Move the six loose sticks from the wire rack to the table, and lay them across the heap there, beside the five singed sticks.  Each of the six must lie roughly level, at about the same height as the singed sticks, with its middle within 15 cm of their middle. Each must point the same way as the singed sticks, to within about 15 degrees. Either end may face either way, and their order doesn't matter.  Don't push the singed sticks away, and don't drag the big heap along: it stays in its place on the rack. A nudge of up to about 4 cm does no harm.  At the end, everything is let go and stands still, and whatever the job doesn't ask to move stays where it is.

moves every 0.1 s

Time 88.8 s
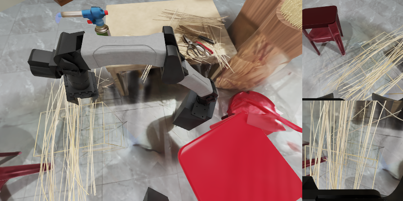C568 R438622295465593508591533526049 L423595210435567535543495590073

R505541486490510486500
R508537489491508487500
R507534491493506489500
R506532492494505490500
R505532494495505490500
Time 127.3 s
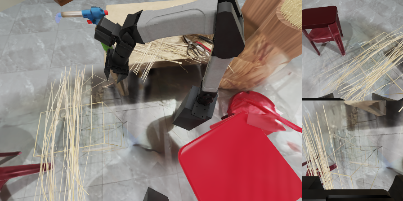C568 R460623319453588501588547499040 L423594210434567535543495590073

R487507474501500492500
R487507472500500492500
R486507473501501491500
R481507468501500491500
R487508474501500492500
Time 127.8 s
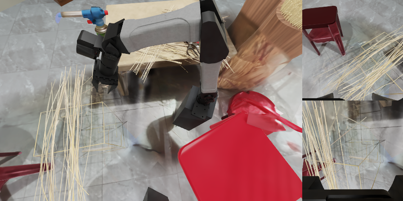C568 R451623306456590498590544503040 L423594210434567535543495590073

R489509472501499492500
R489510472502500491500
R482509467502499491500
R488509473502500492500
R490517473502499491500
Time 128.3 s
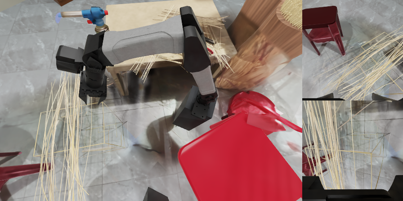C568 R444623293459591495591542508040 L423594210434567535543495590073

R490524477502500489500
R484527476503500489500
R486538481503500489500
R493544486503501489500
R497544494504502489500
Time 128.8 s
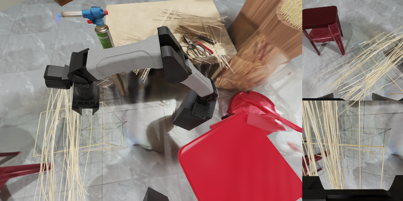C568 R436633286465594494593535510040 L423594210434567535543495590073

R499533499504502491500
R498526500504502493500
R498522499503502495500
R497522499503502495500
R498524499503501495500
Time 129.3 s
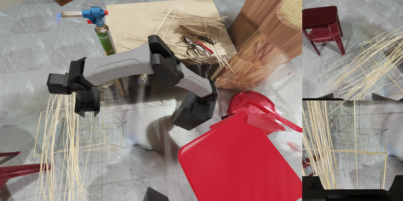C568 R435640286470595494595531509040 L423594210434567535543495590073

R499521499503501495500
R500519499503501496500
R499516499503501496500
R498516499503501497500
R498518498503501496500
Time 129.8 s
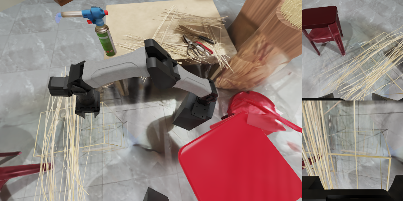C568 R434644286471596495595529509040 L423594210434567535543495590073

R500520499503501496500
R500518499503501496500
R501514499503501496500
R501512499503501497500
R501511499503501497500
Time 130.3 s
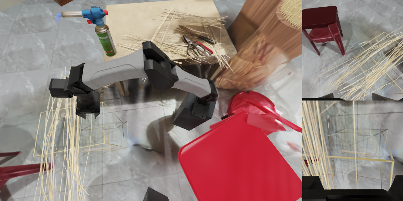C568 R433646286472596495595528509040 L423594210434567535543495590073

R502510499503501497500
R502511499503501497500
R503510499503501497500
R503507498502501497500
R503503498
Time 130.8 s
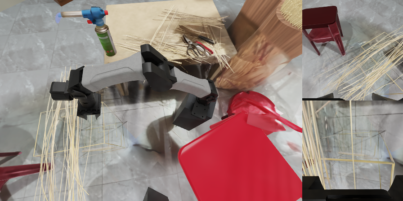C568 R433649285474597497596526509040 L423594210434567535543495590073

hold
hold
R500498501
R499498501
R499498501
R499498501
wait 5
R499499500500499501487
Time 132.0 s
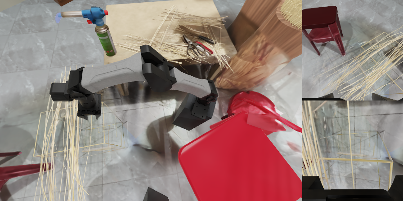C568 R434649285475597498596525509036 L423594210434567535543495590073

R499499500500498501487
R499499500500497501485
R499499499500497501495
R499499499500496501487
R499499499499496501500
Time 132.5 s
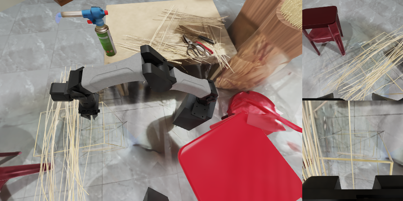C568 R434649285475597498596525510009 L423594210434567535543495590073

R499499499499496500493
R499499499499497500500
R499500499499498500493
R503505499
R504507499
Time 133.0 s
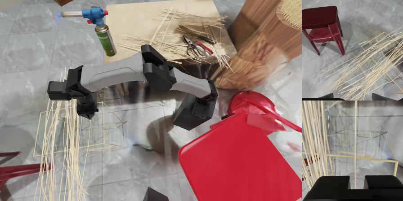C568 R433647285473596497595527514000 L423594210434567535543495590073

R504507500
R504506500
R503506501
R503501501501499498500
R503495500502499498500
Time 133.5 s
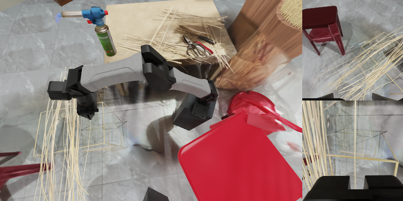C568 R433647285473596496595527514000 L423594210434567535543495590073

R506491501504497499500
R508486501505496500500
R511482503506496501500
R515478505507495502500
R520475506507495504500
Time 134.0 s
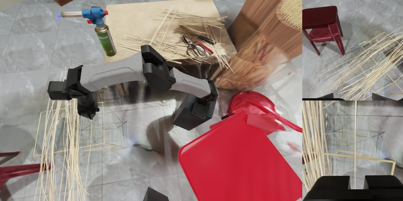C568 R436647286476597497595524517000 L423594210434567535543495590073

R520471506506496508500
R513466504503497516500
R502462502499498524500
R490455500495499535500
R480449497491500543500
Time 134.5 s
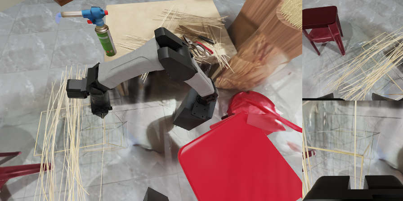C568 R447647287468595495592532520000 L423594210434567535543495590073

R476442493488501549500
R472437492485502553500
R468435492484504556500
R466432491482507559500
R467429492483508559500
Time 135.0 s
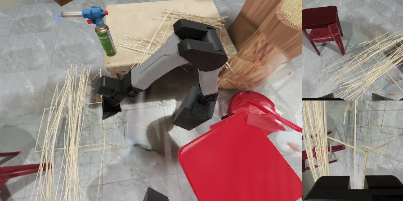C568 R447647284431570485570571511000 L423594210434567535543495590073

R470425493484509558500
R473423494486508555500
R475427496488508552500
R483442497491506538500
R491456499494506525500
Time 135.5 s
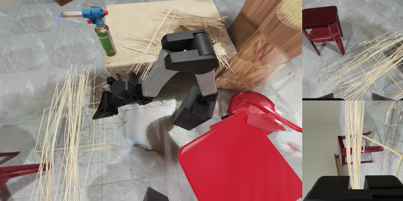C568 R439638282406530483530595499000 L423594210434567535543495590073

R495461501495505517500
R496466502496505513500
R498475502496505509500
R499479502497504507500
R500483501497503505500
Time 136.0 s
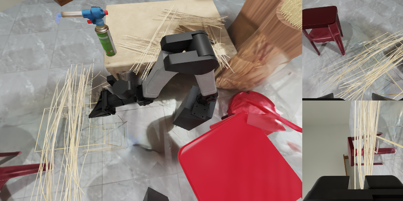C568 R437633282403520485521598496000 L423594210434567535543495590073

R500486501498502504500
R500488501499502503500
R500490501
R500491500
R500492500
